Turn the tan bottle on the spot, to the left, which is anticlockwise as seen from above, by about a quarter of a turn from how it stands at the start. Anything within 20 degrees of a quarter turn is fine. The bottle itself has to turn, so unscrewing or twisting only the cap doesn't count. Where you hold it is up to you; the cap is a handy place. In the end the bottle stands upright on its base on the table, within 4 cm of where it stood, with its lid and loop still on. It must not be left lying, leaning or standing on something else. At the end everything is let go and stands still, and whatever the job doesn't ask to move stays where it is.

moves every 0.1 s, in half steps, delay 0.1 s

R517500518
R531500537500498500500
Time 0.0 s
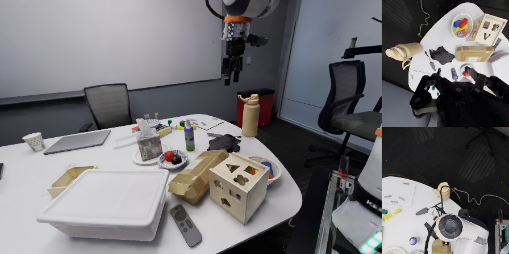C524 R542532415494600503439499421087e603442310

R550500559500496500500
R561500578501494498500
R559498582501492498500
R557500585499492497500
R556500587499492497500
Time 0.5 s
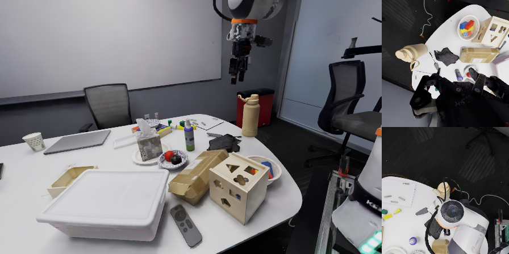C524 R551532423494600503440499420087e602442314

R550500581498492499500
R552502582498492499500
R552504582496492499500
R549504578496492499500
R551506579496490499500
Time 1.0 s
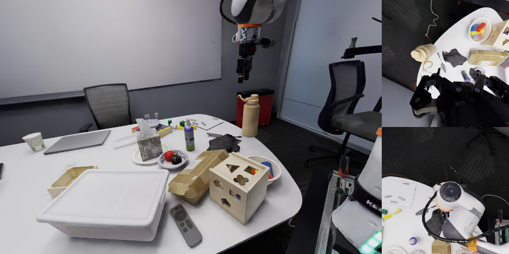C524 R562534437496600503443501418087e598443321

R553508583496490499500
R549508578497490501500
R550514581497490501500
R552518582497488501500
R548518577496490499500
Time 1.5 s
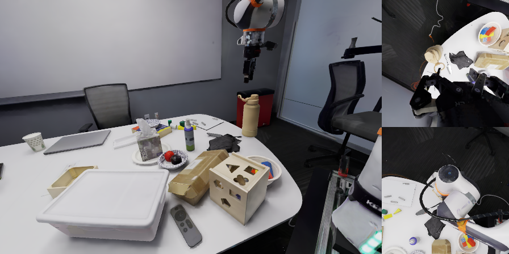C524 R572537449497600503447501415087e593446331

R549526578497488498500
R546532576497486498500
R542534571497486498500
R529526555497490501500
R519526544497490501500
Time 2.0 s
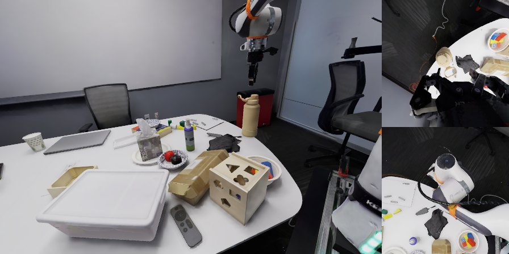C524 R582543460500600501453501412087e589450341

R511526534499490502500
R507524529499490502500
R507522526501492503500
R505518525501494503500
R504516527502494504500
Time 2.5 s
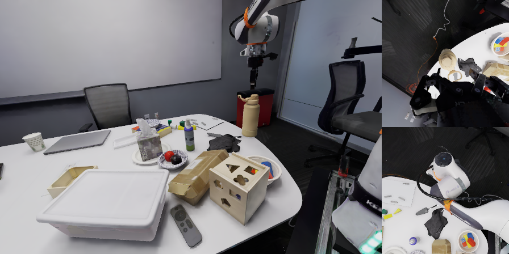C524 R585549463501600499457500410087e587454347

R504514527502494504500
R503514528503494502500
R503514528505494503500
R501510527505494503500
R501504524504496505500
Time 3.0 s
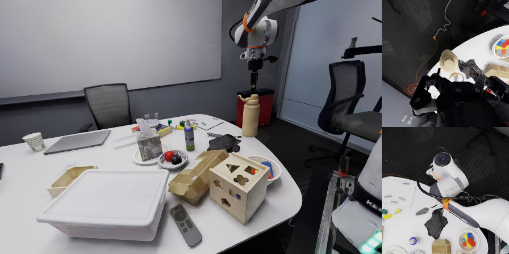C524 R586552464502600498459499409087e587455349

R497500522504498505500
R497496522504498505500
R496496521504498505500
R497496519504498505500
R498498518
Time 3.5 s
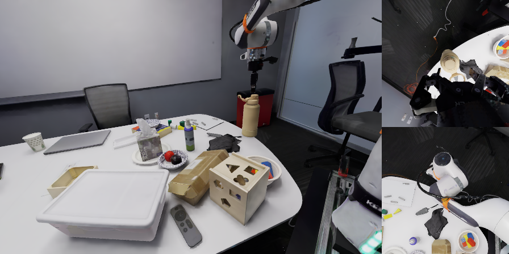C524 R586553465501600499460499409087e586456350

R500500512
R498500506
hold
hold
hold
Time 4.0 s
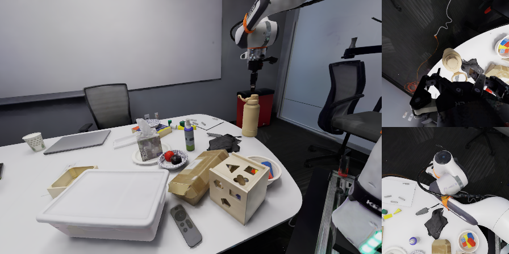C524 R586553467500600500460500408087e586456351

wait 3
R501526498
R501548498
R501564496
R502568494
R501548491
R501538491
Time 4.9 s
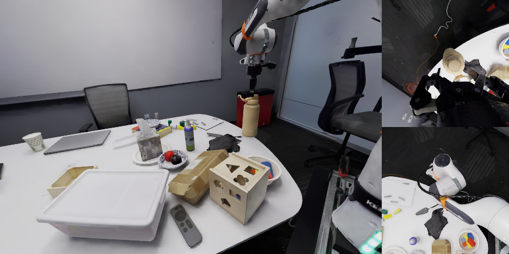C524 R586560468500600500460500408087e585458353

R499528490
R499526490
R499526490
R499526490
R499524490
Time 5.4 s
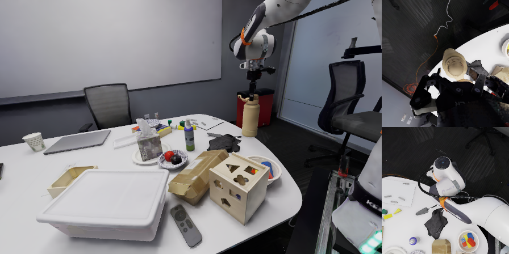C524 R586565468500600500460500408087e585459355

R501524491
R501522491
R501516491
R499510490
R498506492
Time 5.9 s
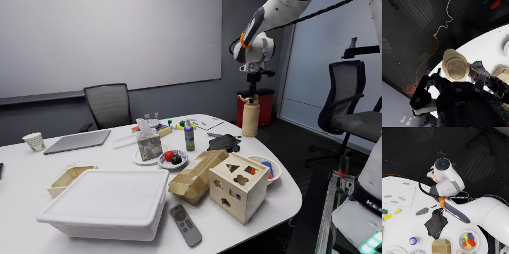C524 R586568468500600500460500408087e584460356

R498504492
R499504490
R499504490
R499504490
R498500492
R497498493
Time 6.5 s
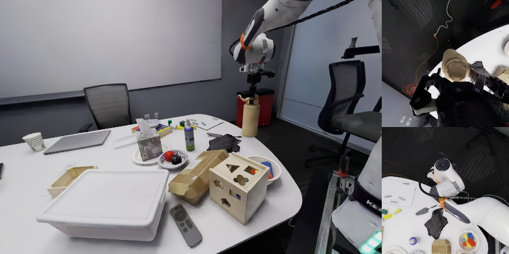C524 R586570468500600500460500408087e584460356

R499494494
R499494494
R499494494
R499494497
hold
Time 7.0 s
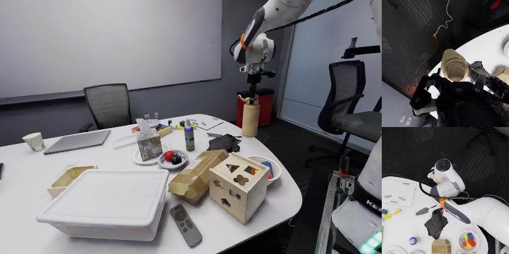C524 R586569467500600500460500408087e584460355

hold
hold
hold
hold
R500502500500500500460
R500502500500500500460
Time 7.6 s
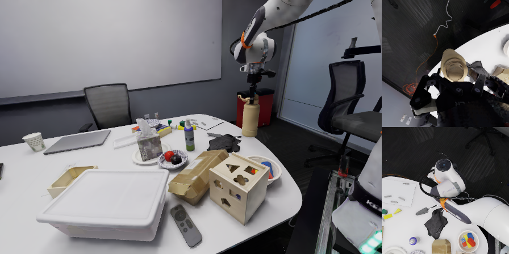C524 R586569467500600500460500408086e585460355

R500502500500500500460
R500502500500500500460
R500502500500500500460
R500502500500500500460
R500502500500500500460
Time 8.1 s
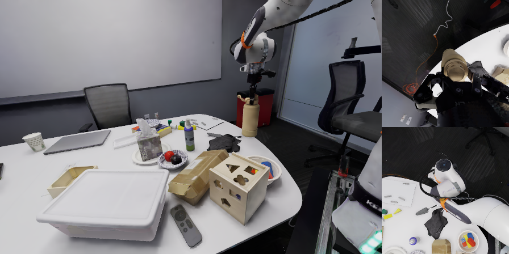C524 R586569467500600500460500408068e585460355

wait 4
R500490500
R500480500
R500474500500494500490
R500470500500488500490
R500470500500462500490
R500470500500438500490
R502470501500408500490
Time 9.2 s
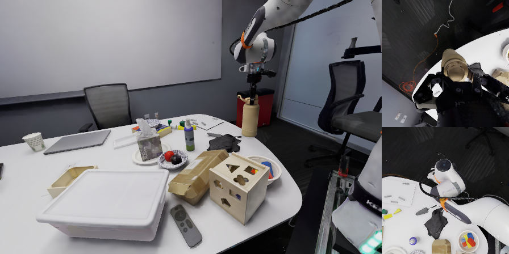C524 R585569467499600500470500404068e585460355

R507470500499390497490
R510470499501372496490
R512470500501362496490
R510470499501362496490
R510470499501364496490
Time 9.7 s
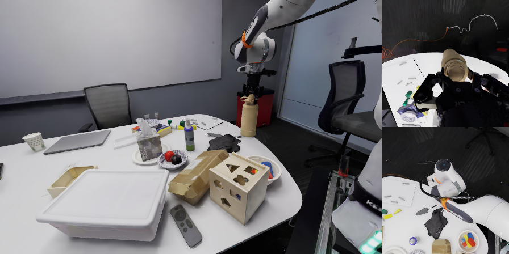C524 R584569467499600500543501410068e588459355

R511470498501378496490
R511472498499390497490
R511472498499428497490
R513472499498460496490
R513472499499482494490
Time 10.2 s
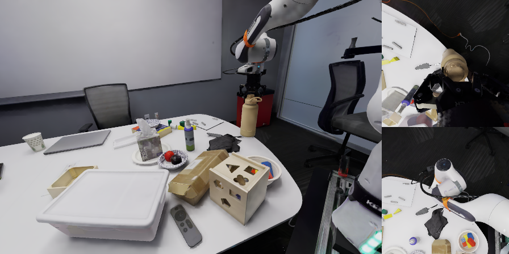C524 R584569467498600500590502457068e590459355

R511472498499490494490
R511472498498496496490
R511470498
R510472499
R506478502
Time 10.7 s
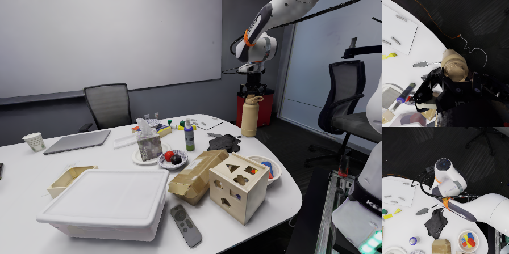C524 R585567467499600500593501463068e591458355

R502488504
R499498504
R498506503
R498508503
R499508504
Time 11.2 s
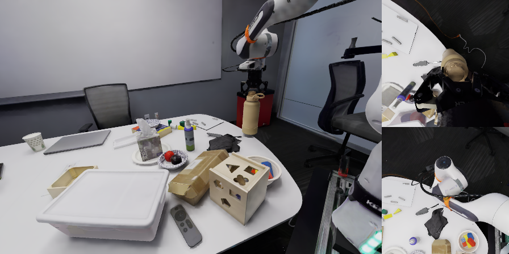C524 R586564466499600500593500463068e591458354

R499508504
R501508506
R501506506
R501504506
R501500506
R499498504
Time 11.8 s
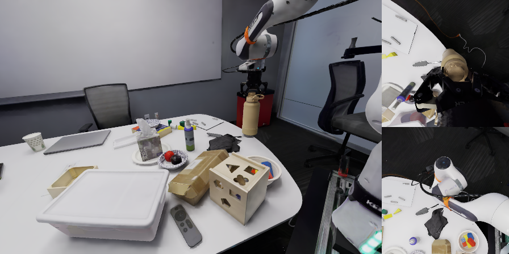C524 R586565466500600499593500463068e591458354

hold
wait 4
R492504502
R484506506
R477506509
R480506508
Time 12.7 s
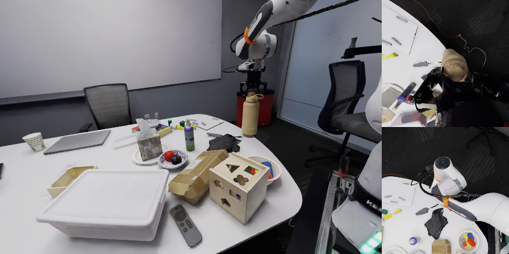C524 R585565467500600499593500462068e591458355

R483508508
R487512506e509506508
R487514506e511506509
R491516506
R496516507
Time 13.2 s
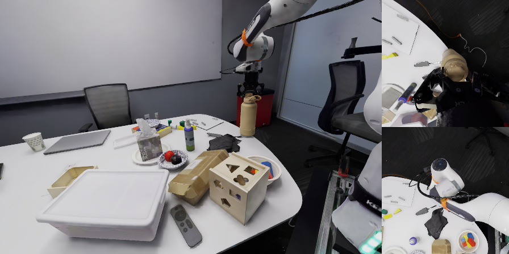C524 R582567468500600499593499462068e591459356

R500512507
R500508507
R497504508
R497502508
R497502508
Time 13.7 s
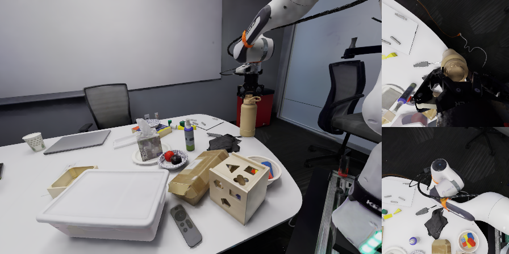C524 R582569468500600498593499462068e592460357

R498502506
hold
hold
hold
hold
